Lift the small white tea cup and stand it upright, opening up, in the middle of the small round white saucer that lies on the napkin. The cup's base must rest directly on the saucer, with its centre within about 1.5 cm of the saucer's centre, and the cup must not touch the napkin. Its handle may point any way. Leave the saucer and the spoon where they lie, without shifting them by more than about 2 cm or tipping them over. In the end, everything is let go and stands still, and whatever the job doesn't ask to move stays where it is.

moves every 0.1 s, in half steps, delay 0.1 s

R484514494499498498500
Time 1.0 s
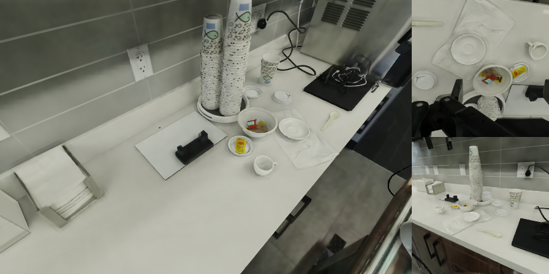C548 R612557371475597507438489422087e689505263

R468526488499496496500
R446542481498494494500
R429552478500494493500
R433548480501494494500
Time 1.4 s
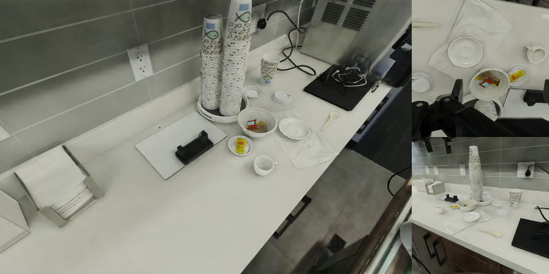C548 R608560369477597505440490421087e688504265

R430550479499494496500
R429552478499494496500
R427554477499494496500
R423558475498494494500
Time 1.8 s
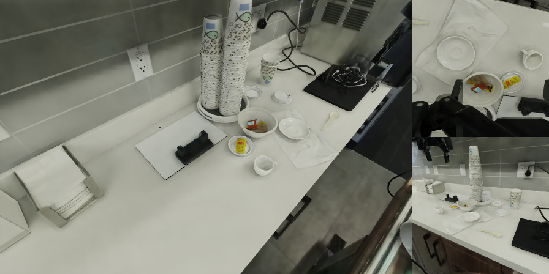C548 R599568366481598504443493418087e686502268

R420560475498494494500
R423560475498496494500
R424562477498496494500
R424564477498494494500
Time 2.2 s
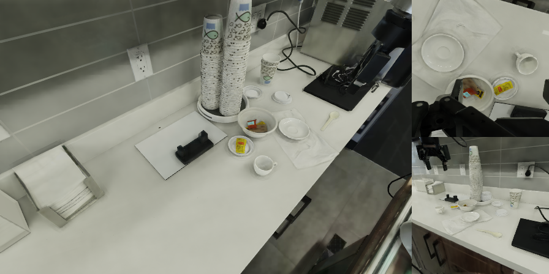C548 R588577362485599503446495416087e681498273

R424562477498494494500
R424564477498494494500
R424566477498494494500
R425564478498494494500
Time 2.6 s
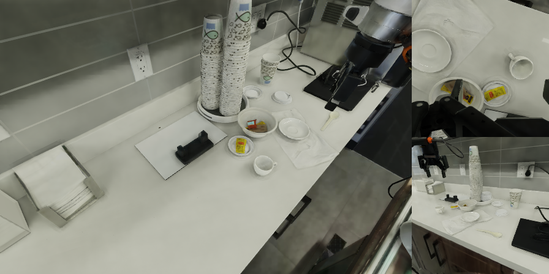C548 R578587358489599502450496413087e674495279

R425566478498494494500
R425566478498494494500
R424564481498494494500
R426566483498494494500
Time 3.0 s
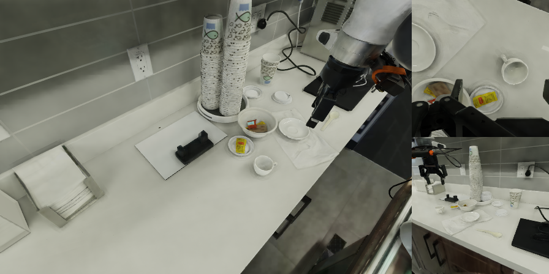C548 R569598354493600502454498411087e665493286

R425570486497494492500
R428570486497494492500
R432574488499494491500
R436576491500494493500
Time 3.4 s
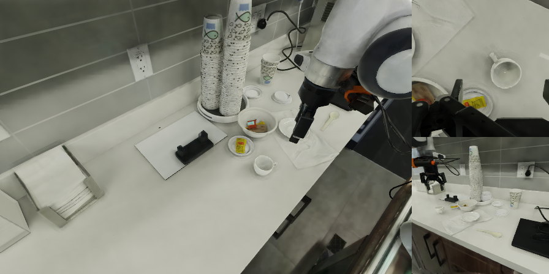C548 R560608350496600500457498410087e655492293

R442572493502494492500
R454552497501496494500
R462544501
R469536504
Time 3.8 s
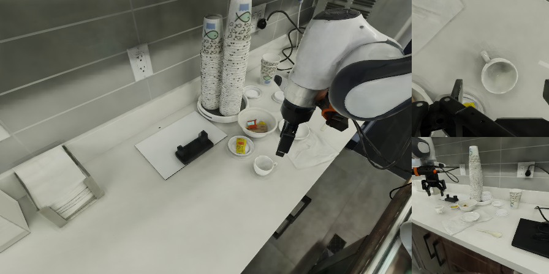C548 R554619348500600499460499408087e645493299

R475532505
R478528503
R479524502
R482514502
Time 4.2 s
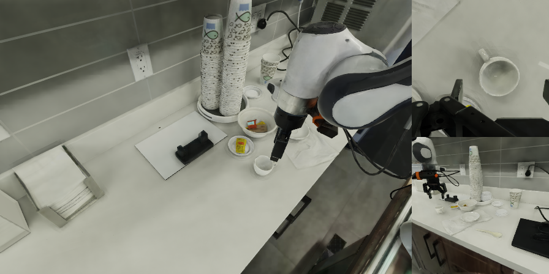C548 R552624348500600498461499408087e640494302

R484512501
R485512503
R488514503
R488516503
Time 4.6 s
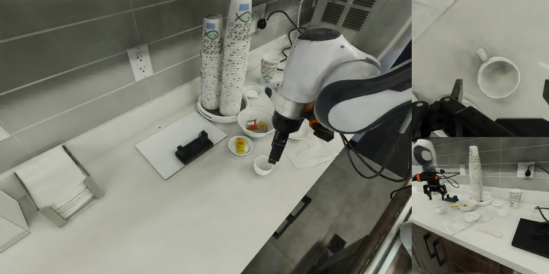C548 R551627348500600498461499408087e638495304

R488514503
R489508502
R489504502
R489498502
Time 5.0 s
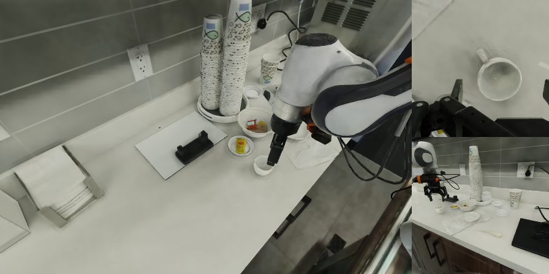C548 R551629348500600498461499408087e637495305

R491498504
R491496504
R491496504
R491498501
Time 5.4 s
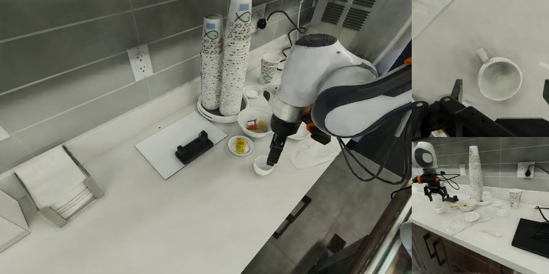C548 R550629348500600499460499408087e637495305

R494498502
hold
hold
hold
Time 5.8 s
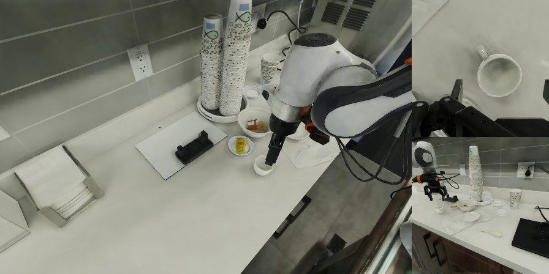C548 R549629348500600500460500408087e636496305

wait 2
R493508500
R486516500
R484534501
R486548500
R490560500
R494560499
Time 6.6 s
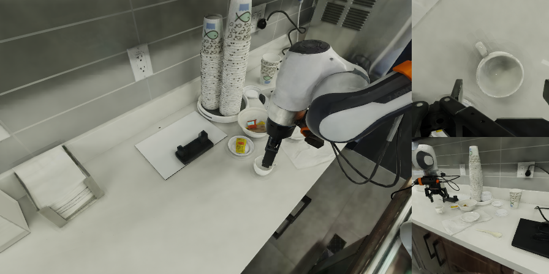C548 R548633348500600500460500408087e633497307

R494548499
R497540499
R498530501
R499524503
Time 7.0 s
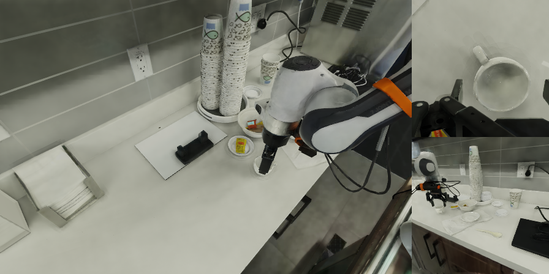C548 R547641348500600500460500408087e628499311

R499518503
R499518503
R501518504
R501518504
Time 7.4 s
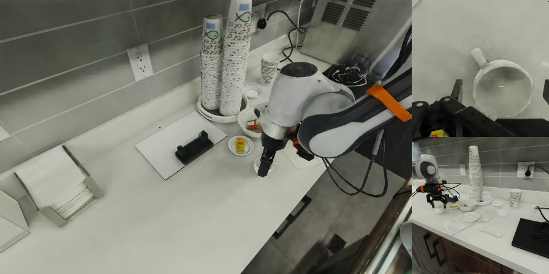C548 R547644347500600500460500408087e626500312

R501516504
R502514506
R502508506
R502504506
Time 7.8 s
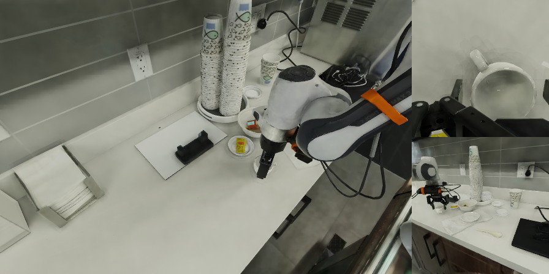C548 R547646347500600499460499408087e625501313

R502500506
R504500507
R503500505
hold
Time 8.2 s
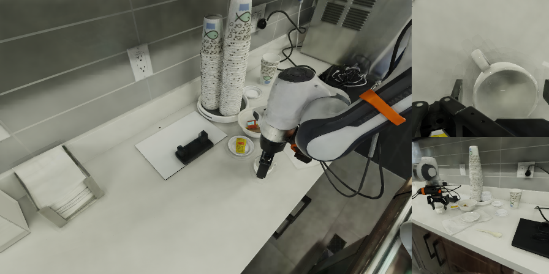C548 R547647348500600500460500408087e624501313

hold
hold
hold
hold
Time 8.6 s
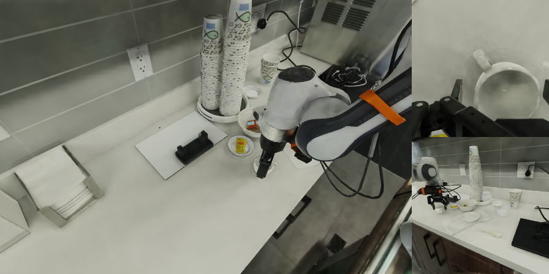C548 R547647348500600500460500408087e624501313

hold
R502500499500500500460
R502500499500500500460
R502500499500500500460
R502500499500500500460
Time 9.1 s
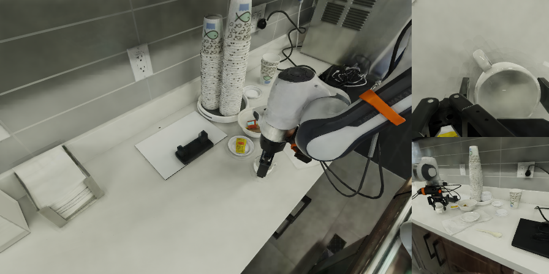C548 R547647348500600500460500408070e624501313

R502500499500500500460
R503494498500500500460
R503494498500500500460
R503494498500500500460
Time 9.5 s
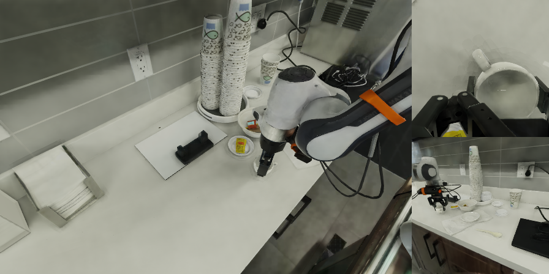C548 R547647348500600500460500408063e624501313

R503494498
R503494498
R503494498
R503494498
R507476503
R509456506
R527436525
R546422543
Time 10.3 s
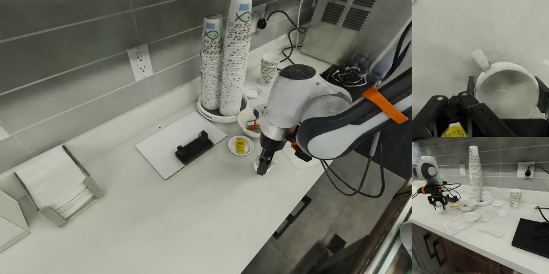C548 R546644349499600501460500408063e626500312

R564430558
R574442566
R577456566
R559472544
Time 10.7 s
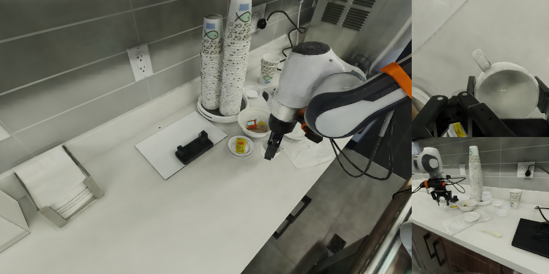C548 R553635358499600502459502409062e633497310

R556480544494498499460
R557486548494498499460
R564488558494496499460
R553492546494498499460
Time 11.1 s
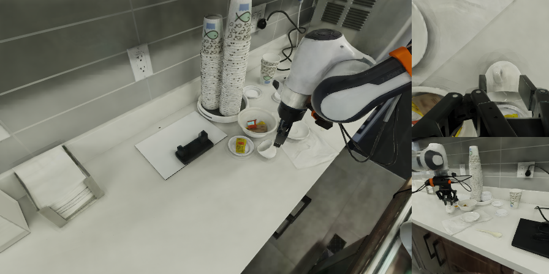C548 R561632367499600502459502409038e637496309

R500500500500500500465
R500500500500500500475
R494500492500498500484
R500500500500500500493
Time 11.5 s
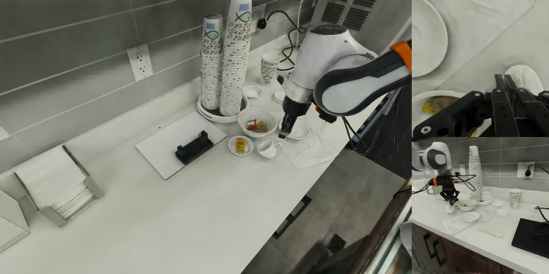C548 R564631371499600503459502409003e638496310

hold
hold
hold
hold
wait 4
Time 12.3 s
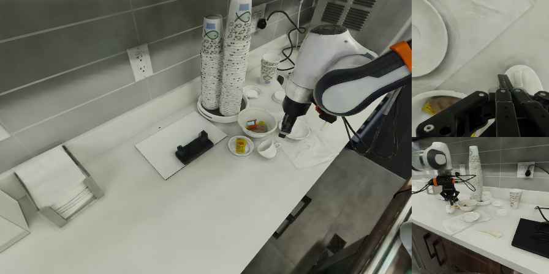C548 R564631371499600503459502409000e638496310

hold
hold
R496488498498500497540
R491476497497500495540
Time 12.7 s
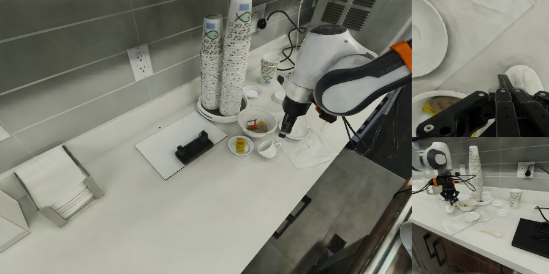C548 R564631371499600503459502409001e638496310

R476470492494500487540
R463470489490498482540
R458476488489498481540
R454488490489500483540
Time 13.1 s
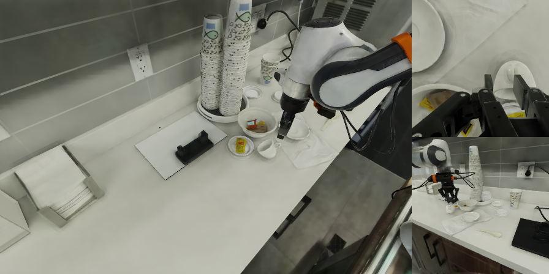C548 R562627370503600501459502409033e638496309

R457502493489500483540
R463512496490500485532
R466514496490500485524
R472514497493500486515
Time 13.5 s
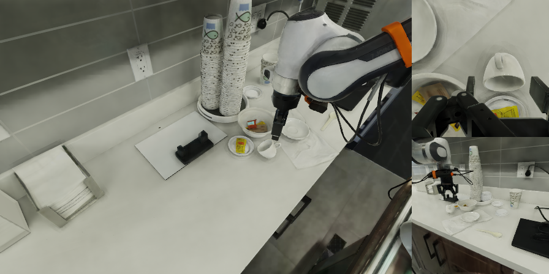C548 R557625368508600497460501409068e635497311

R472512497494500487506
R471510496494498487500
R472510495494498487500
R478508496493500490500
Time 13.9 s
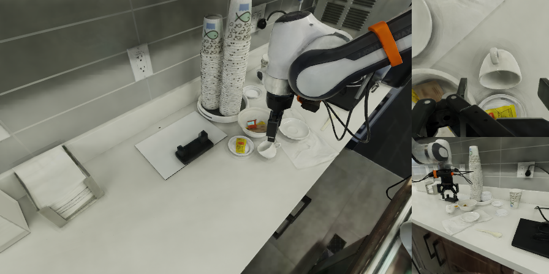C548 R554626367512599495460500408079e632499313

R484510498496500493500
R488510501496500493500
R492508498497500495500
R492508498497500495500
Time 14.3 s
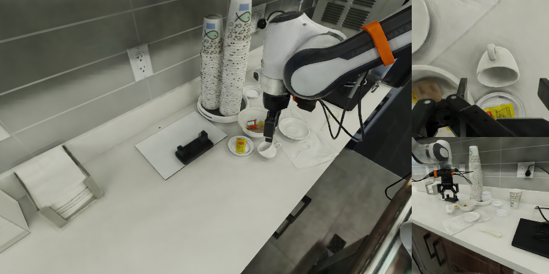C548 R553626367514599494460500408079e630499314

R492508498
R494506499
R497504502
hold
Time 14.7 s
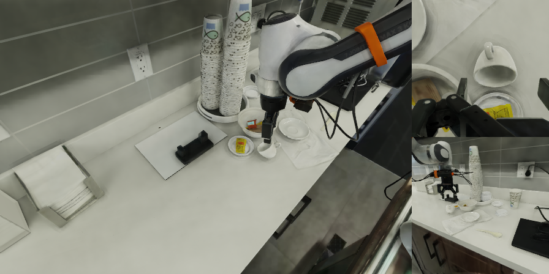C548 R552627367516599493460500408079e628500315

hold
hold
R503498498
R502498496
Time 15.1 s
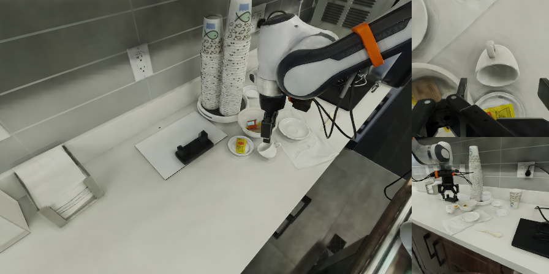C548 R552627367516598493460500408079e628501316

R502498496
R502498496
R503498498
R503498498
R507510496500500500495
R512522492500500500495
R515540490
R515556490
R510566493
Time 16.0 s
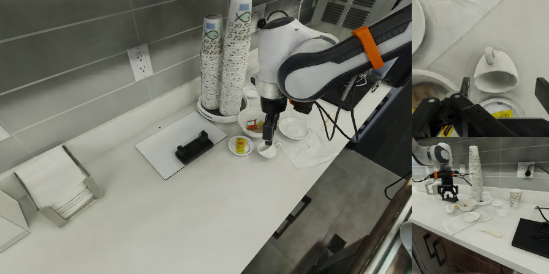C548 R554629366517598492460500408074e627501316

R506570498
R503560501
R498554504
R495546506
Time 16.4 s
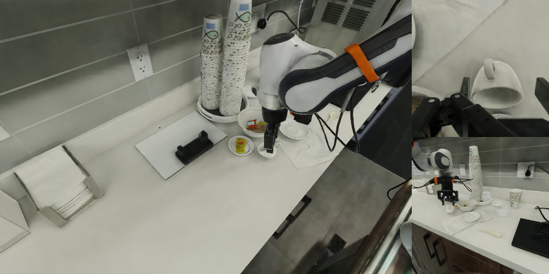C548 R556637364518598491460499408074e625502317

R493540507
R493532507
R491530508
R490528510
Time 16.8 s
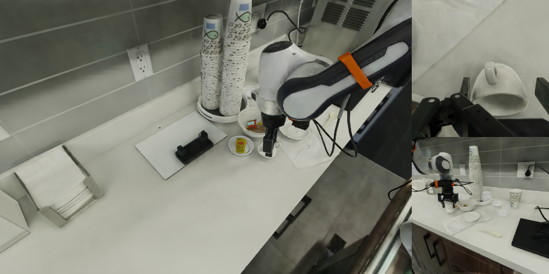C548 R556641364517598491460498408074e624504319

R488530511
R488526511
R486522512
R485520513
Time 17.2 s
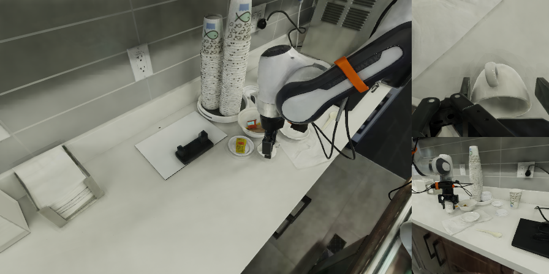C548 R556644364517598491460498408074e623504320

R485516513
R485514513
R485512513
R485512513
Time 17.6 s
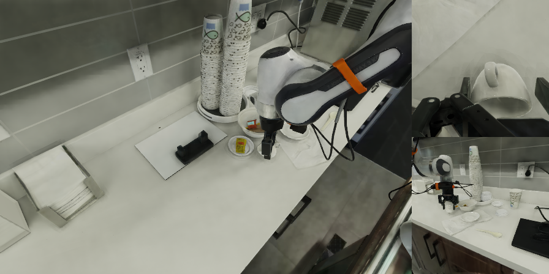C548 R555645364517598491460499408074e622505320

R488510511
R493508507
R498504504
hold
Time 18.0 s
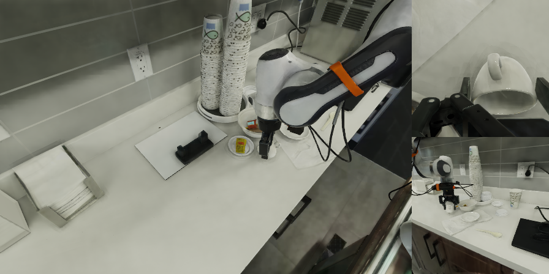C548 R554646366516598493460500408074e621506321

hold
hold
hold
R502498499500500500460
R502498499500500500460
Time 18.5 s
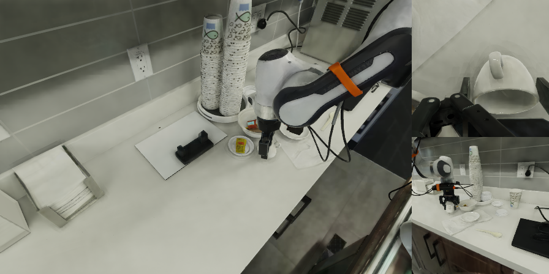C548 R554646366516598493460500408072e621506321

R502498499500500500460
R502498499500500500460
R502498499500500500460
R502498499500500500460
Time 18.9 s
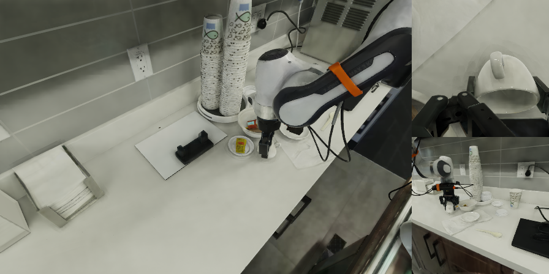C548 R554646366516598493460500408063e621506321

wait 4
R506484498
R509468499
R522446507503500508490
R536428514506500515490
R561420529513500530490
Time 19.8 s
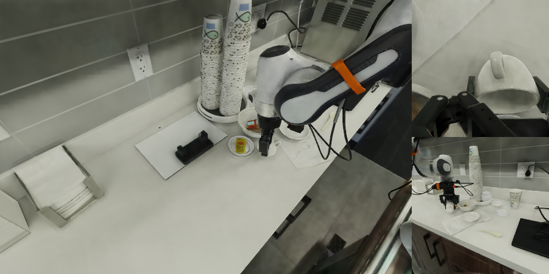C548 R553643367514599494460501409063e623504319

R579418541516498542490
R590432548517498546490
R596446549517498546490
R582462539513498537490
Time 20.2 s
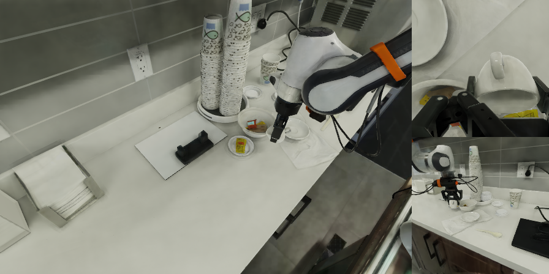C548 R561633375496600503459501409063e635498313

R576474540515496536490
R570482547516496538490
R562488545515496533490
R563494549516496530490
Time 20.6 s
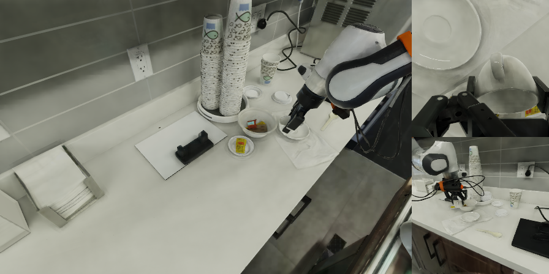C548 R571630383476597509458498409063e643495308

R546496536515496522490
R543498538515496522490
R537500537515496522490
R529500531512496518490
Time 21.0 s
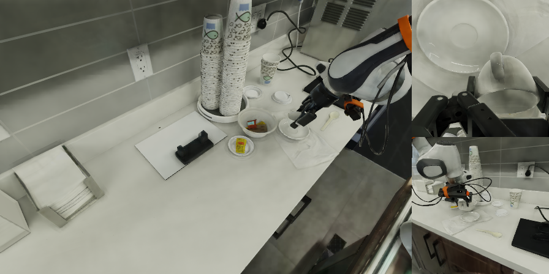C548 R579630389464592514458498409063e645494308

R522504533513496515490
R514508534513496515490
R509512535512496514490
R508516533509496513490
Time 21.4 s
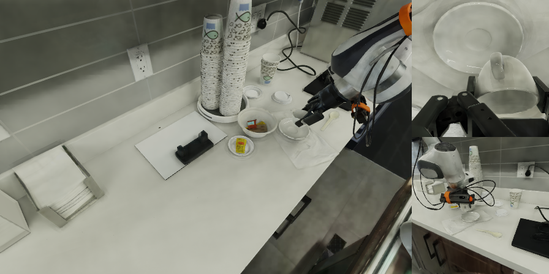C548 R583631392456588519458499409063e645494309

R505516533507496510490
R499512527504496509490
R497512524504498509490
R494514523505498511490
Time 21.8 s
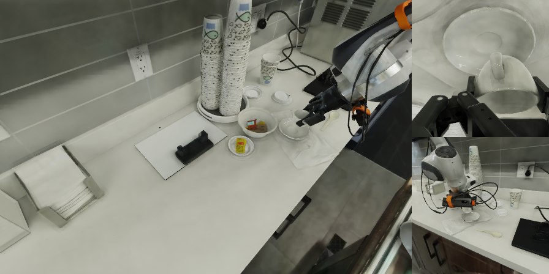C548 R585633394453585521459500409063e644495311

R496518522505498511490
R497518524505496511490
R497514524504496507490
R496508522503498505490
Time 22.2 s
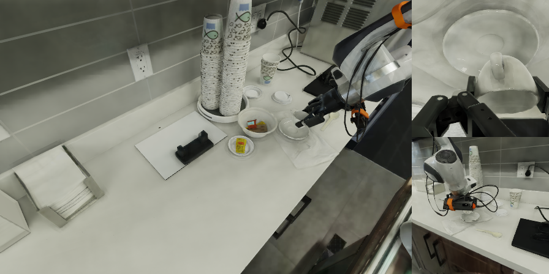C548 R585635395450584522459499409063e643496313

R493504519
R494502516503498505490
R495500513503498505490
R495502513
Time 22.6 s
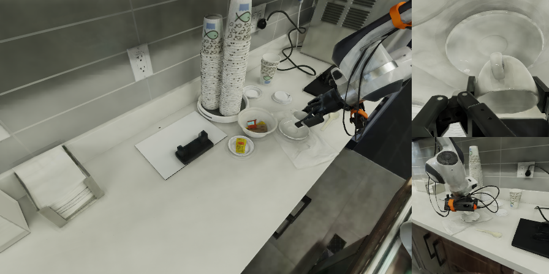C548 R585635395449583522459500409063e642496314

R496502512
R498502508
R499502506
hold
